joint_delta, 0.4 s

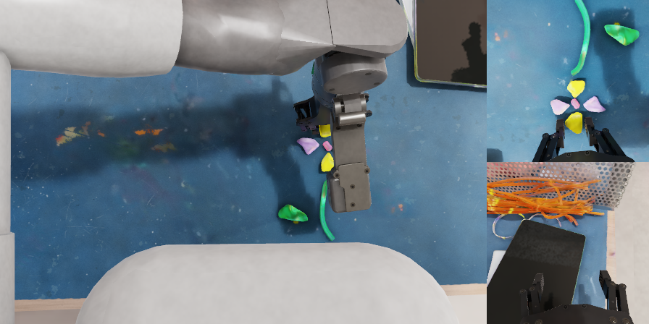R joints -5 16 23 -115 -9 54 48, 474 -324 112, 79 23 -57, 27 -96 -1, 72. L joints -96 2 118 -91 -12 1 -63, 303 -58 22, -9 -1 -100, -14 99 1, 28. Camera 125 10 858, 15 5 -99, 2 -100 -4

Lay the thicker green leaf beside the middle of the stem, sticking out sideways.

L471516479472481506481499
